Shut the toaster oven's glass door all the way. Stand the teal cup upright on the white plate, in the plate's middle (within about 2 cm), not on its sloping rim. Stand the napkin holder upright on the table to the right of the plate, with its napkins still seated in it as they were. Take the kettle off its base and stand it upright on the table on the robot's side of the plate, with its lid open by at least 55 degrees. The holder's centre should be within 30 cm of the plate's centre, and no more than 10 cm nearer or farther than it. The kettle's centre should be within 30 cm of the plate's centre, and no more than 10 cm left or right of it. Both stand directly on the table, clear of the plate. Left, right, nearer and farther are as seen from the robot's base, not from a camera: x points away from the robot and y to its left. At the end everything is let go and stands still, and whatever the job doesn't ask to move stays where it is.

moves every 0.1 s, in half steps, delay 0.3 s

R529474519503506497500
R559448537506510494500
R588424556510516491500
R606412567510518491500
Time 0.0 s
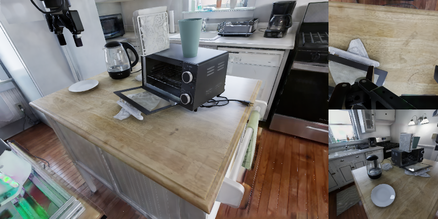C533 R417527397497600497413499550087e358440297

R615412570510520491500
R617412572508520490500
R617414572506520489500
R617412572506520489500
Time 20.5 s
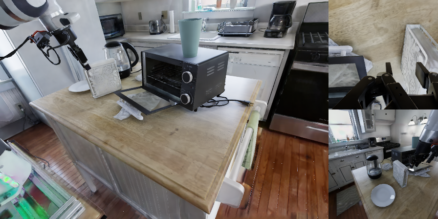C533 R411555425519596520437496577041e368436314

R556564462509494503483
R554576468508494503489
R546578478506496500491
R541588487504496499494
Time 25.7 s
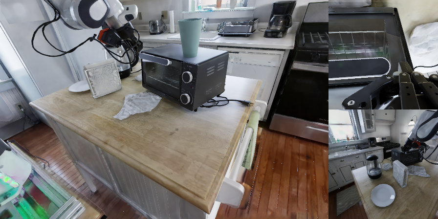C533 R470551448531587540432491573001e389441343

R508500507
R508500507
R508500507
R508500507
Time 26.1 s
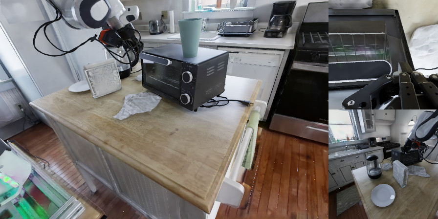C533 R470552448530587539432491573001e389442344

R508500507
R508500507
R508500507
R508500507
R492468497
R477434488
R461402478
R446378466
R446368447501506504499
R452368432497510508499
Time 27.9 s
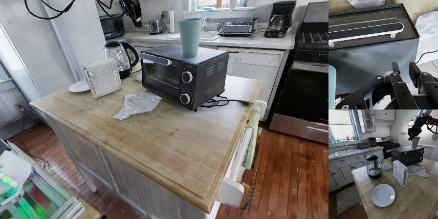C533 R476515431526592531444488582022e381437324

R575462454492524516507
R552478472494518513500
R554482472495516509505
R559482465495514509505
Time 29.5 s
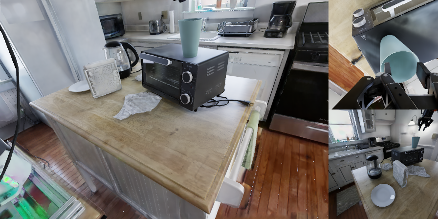C533 R514498406516597519468487594043e397442336

R519498481
R517498483
R517498483
R517498481
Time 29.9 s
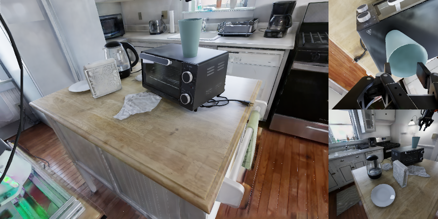C533 R519499404516597519467487594043e400443338

R512498483
R507498486
R502498488
R500498489
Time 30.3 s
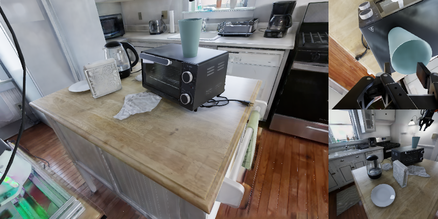C533 R522499402516597519467487594043e402444339

R499498491
R498498495
hold
hold
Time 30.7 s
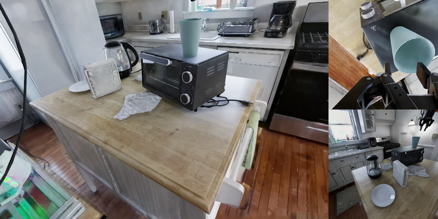C533 R522498401516597519468487594043e402445339

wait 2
R506528506
R516556510
R518556508
R523568512
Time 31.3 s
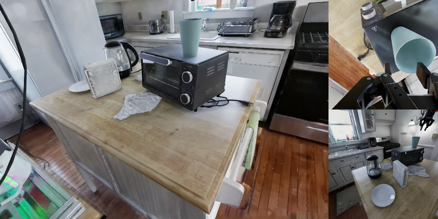C533 R522498401516597519468487594043e403445340

R525568513
R523564512
R516548508
R514540507504498495494
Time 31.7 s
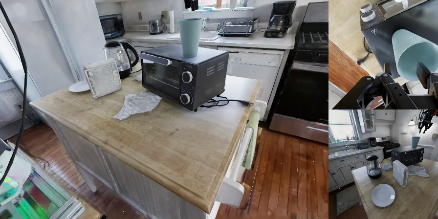C533 R524506402514598517469488594043e404446342

R510534508504498495494
R510532508504498495495
R510530508504498495500
R510528508504498495500
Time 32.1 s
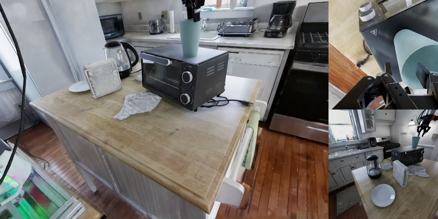C533 R525513403514598517470488595039e406448343

R508526507504498495500
R508526507504496495500
R508526507502496494500
R508522507502496494500
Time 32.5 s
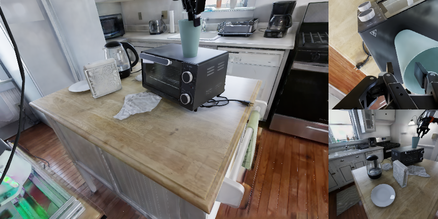C533 R526517404514598517471487595037e407448344

R506516506504498495500
R506510506504498495500
R504508506504498495500
R504506506504498495500
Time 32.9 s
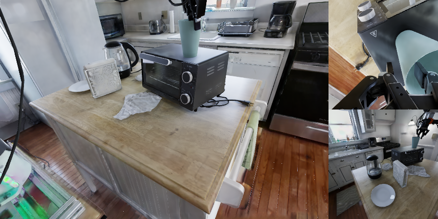C533 R527520404514598517470488595037e407449345

R504506506504498495500
R501506503
hold
hold
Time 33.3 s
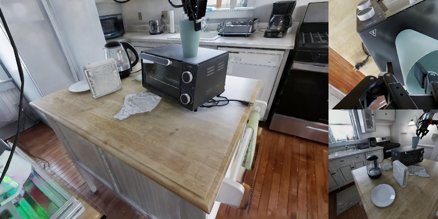C533 R527520405514597518470487595037e408449345

R497496497
R495494496
R494494498
R496496499
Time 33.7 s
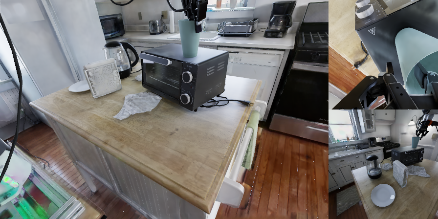C533 R528522405516597518469487594037e407449345

hold
hold
hold
hold
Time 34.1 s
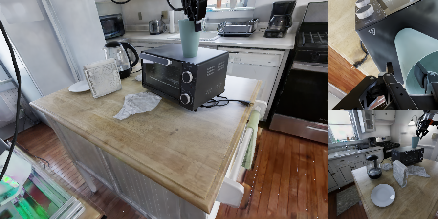C533 R527521405516597519469486594037e407448344

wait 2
R502500501498500499463
R502500501498500499463
R502500501498500499465
R502500501498500499475
R502500501498500499483
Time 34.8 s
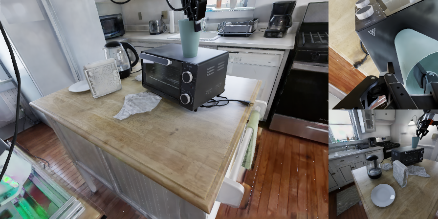C533 R527521405516597519469486594026e407448344

R502500501498500499493
R503500499498500499495
hold
hold
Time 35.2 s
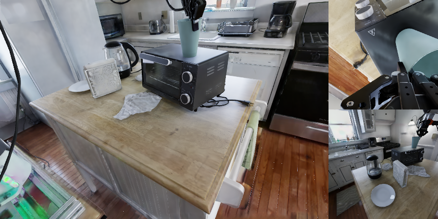C533 R527521405516597519469486594004e407448344

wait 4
R502482501
R502466501
R500450500
R496442499
R493456495
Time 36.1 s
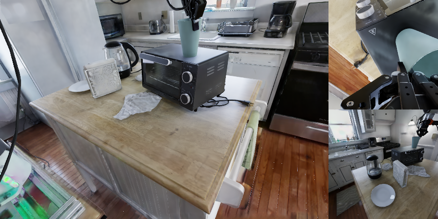C533 R528520405516597519469487594004e407448344

R494472494
R493486491500504506496
R493494491500504506496
R493496491501504504496
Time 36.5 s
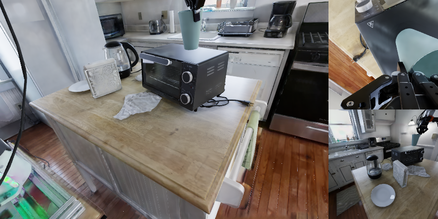C533 R528513406517597519467487594004e407448344

R494496492
R494496494
R495496496
R496496499
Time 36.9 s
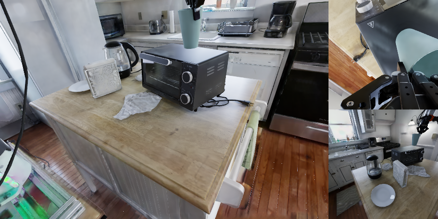C533 R528512405517597519468487594004e407448344

R496498501
R496498501
hold
hold
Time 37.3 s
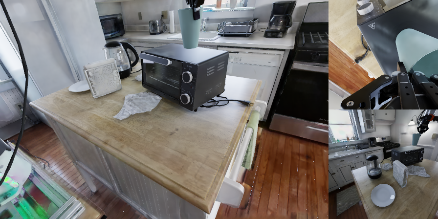C533 R528512405516597519469487594004e407448344

hold
hold
R497502501
R497502501
R497502501
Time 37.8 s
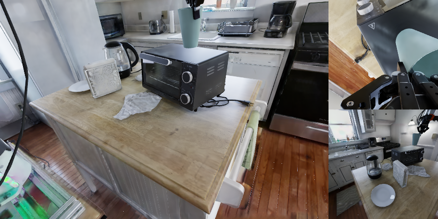C533 R528512405516597519469487594004e407448343

R470504513
R441504524
R417502532
R429498528
R428496526
R428500524498500493496
R421502527498500493496
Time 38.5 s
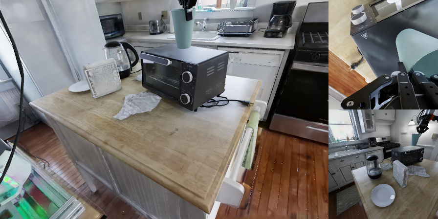C533 R520512408513597519469486594004e403446342

R437502523498500493496
R435502524501500492496
R433500523501500492496
R425502527501500492496
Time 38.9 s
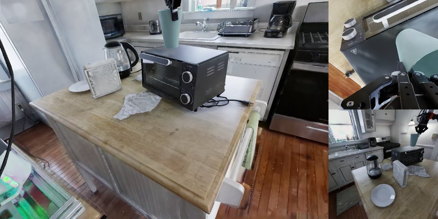C533 R508512412512597519469486594004e397442338

R442500522501500492496
R438498525501500492496
R434498526501500492496
R426500531501500492496
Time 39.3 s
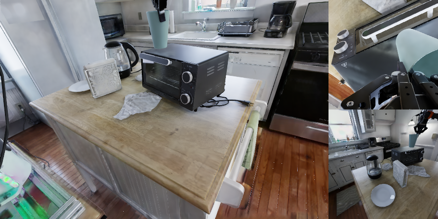C533 R497512416512598519469486594004e392440334

R443500525501500492496
R440498526501500492496
R438498525501502492496
R430498531501502490496
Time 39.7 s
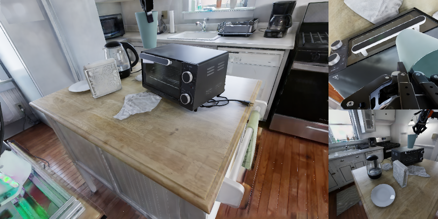C533 R486512420512598518469486594004e387438330

R446498528501500490496
R441498528501500490496
R439498530501500492496
R429498533503500492496
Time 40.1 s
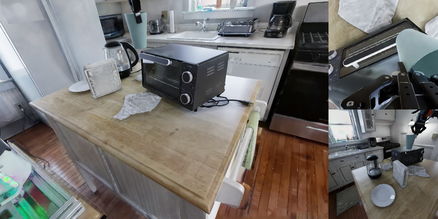C533 R475513424512598518469486594004e383437327

R446498528503500492496
R444498527503500491496
R441498530503500491496
R431498535503500491496
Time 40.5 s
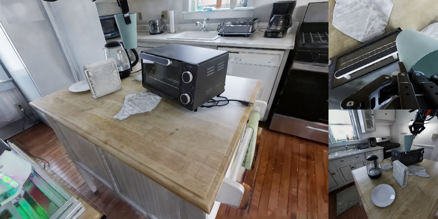C533 R462513429512598518469487594004e380437324

R447498530503500492496
R445496532503500492496
R442496533503502492496
R432498536503502492496
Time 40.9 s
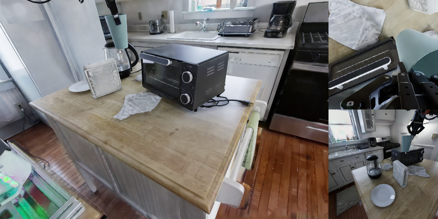C533 R452513432512598518469487594004e377436322

R447498530503500492496
R445498532503500492496
R442496533503500492496
R430496537503500492496
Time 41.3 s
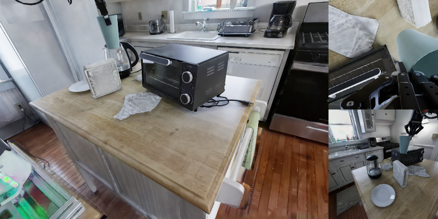C533 R441513437512598518469487594004e375436320

R447496530503500492496
R443498531503500492496
R440498532503500492496
R430498537503500492496
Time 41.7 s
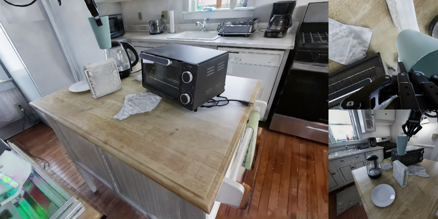C533 R430513441512598518469487594004e374436320

R446496532503500492496
R444498533502500494496
R439498534502500494496
R429500539
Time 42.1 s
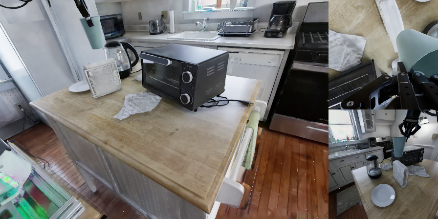C533 R419513445513598518469487594004e372436320

R446500534
R443506537
R442510539
R431516546
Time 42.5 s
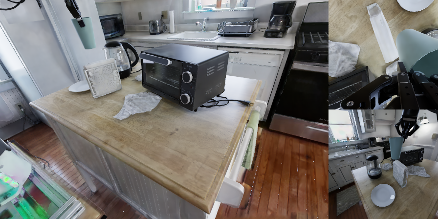C533 R407513449514597518469487594004e371436320

R447514543
R447522547
R446528551
R437536559
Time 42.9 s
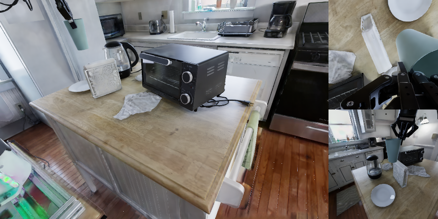C533 R398515451514597518469487594004e370436321

R451528555
R456542554
R463554553
R458568553505500498496
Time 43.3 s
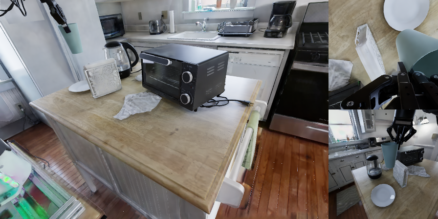C533 R388519454514598517469489594004e370436324

R469558546
R475568540
R483576536505498498496
R484584533505498498496
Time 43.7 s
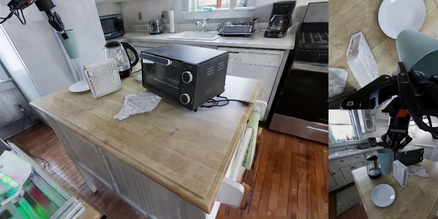C533 R381526457515598516470489595004e370437329

R488574530505498498496
R488568528505498498496
R488556528507498498496
R489550526507498498496
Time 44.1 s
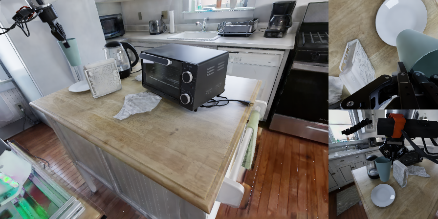C533 R378537459515598516470489595004e371437334

R489544526507498498496
R491538525
R491532525
R493526525
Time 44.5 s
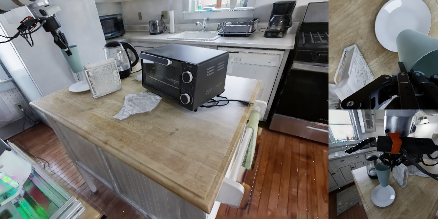C533 R377546460515597516470489595004e372438338

R491524525
R491524525
R492526523
R492520523
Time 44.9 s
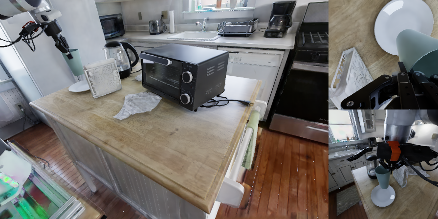C533 R376549460515597516470489595004e372439340

R494516523
R494510523
R495506521
R495506521
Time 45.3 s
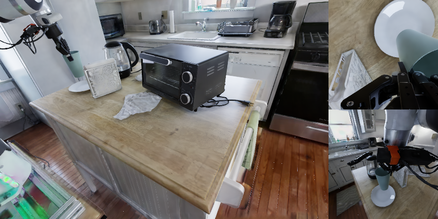C533 R376552461516597516470489595004e373439341

R495506521
R496506518
R497504514
R499502508
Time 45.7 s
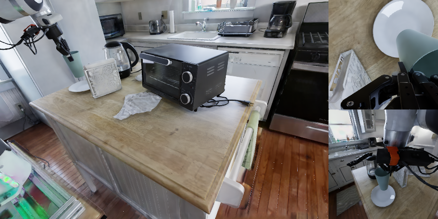C533 R376552461516597517469488594004e373439342

R500498506
R501496504
R501496504
hold
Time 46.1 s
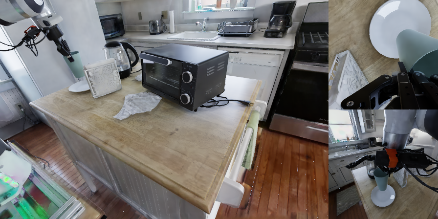C533 R375554463516597519469487594004e373440343

hold
hold
hold
hold
